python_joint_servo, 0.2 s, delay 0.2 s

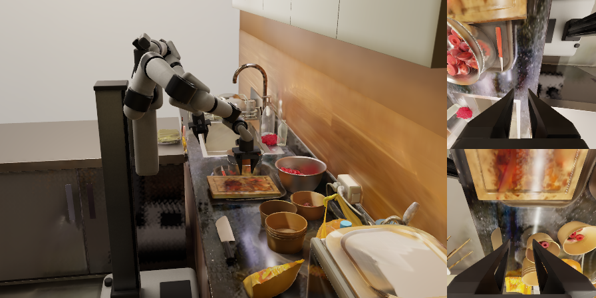R joints -67 64 -82 -119 2 41 -55, 370 -208 161, 1 1 -100, 100 5 1, 40. L joints -73 72 -104 -143 11 58 -23, 232 173 159, 13 1 -99, -99 -1 -13, 24. Camera 61 -1807 846, 13 93 -34, 99 -14 0
right.servo_j([-1.166, 1.122, -1.423, -2.069, 0.039, 0.717, -0.957])
right.gripper.move(0.040)
left.servo_j([-1.281, 1.265, -1.817, -2.503, 0.199, 1.018, -0.408])
left.gripper.move(0.024)

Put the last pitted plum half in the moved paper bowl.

right.servo_j([-1.197, 1.183, -1.476, -2.202, 0.071, 0.812, -0.912])
right.gripper.move(0.042)
